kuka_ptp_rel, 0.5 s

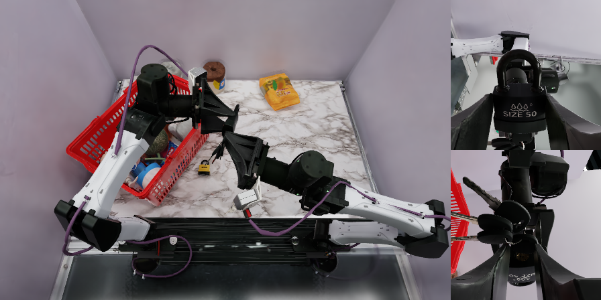R joints 71 57 58 10 -1 -89, 149 29 442, 30 94 17, -3 -17 99, 25. L joints -24 77 84 -17 64 -83, 220 28 438, 4 -100 -9, 3 -9 100, 53. Camera -147 38 932, 49 -1 -87, 0 -100 1

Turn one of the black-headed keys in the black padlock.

R: PTP_REL {A1 0.09, A2 7.54, A3 -11.03, A4 35.02, A5 0.38, A6 -0.41}
R: GRIP(0.0)
L: PTP_REL {A1 0.05, A2 -0.19, A3 -0.51, A4 0.93, A5 0.05, A6 -0.51}
L: GRIP(11.8)
